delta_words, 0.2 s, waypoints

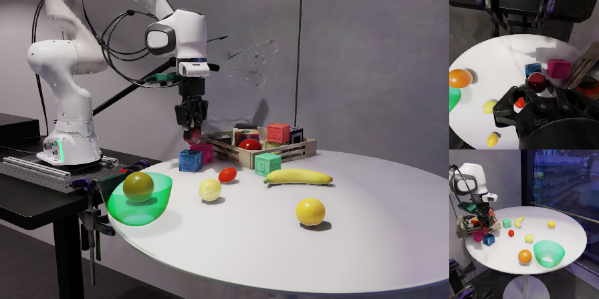R -93 267 1224, 0 100 -2, 48 2 88, 51. Camera 375, 0 25 97, 100 0 0

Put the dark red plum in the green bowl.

R left 15 up 13 near 42 tipaway 1 ccw 1 tipleft 1 close 40
